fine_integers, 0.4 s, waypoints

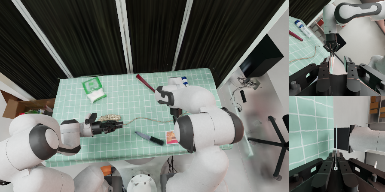R 312 -245 94, -79 -5 -61, -61 -2 79, 2. L 334 98 181, 9 -100 3, -66 -4 75, 30. Camera 51 -33 1179, 42 -2 -91, -4 -100 0
31162,-24457,9395,16983,-16294,-7797,235,33445,9802,18063,15028,-4897,6358,3017

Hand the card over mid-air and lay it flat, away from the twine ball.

31004,-25640,7492,17421,-16412,-7643,7,32976,11392,18609,15126,-4913,5906,3025
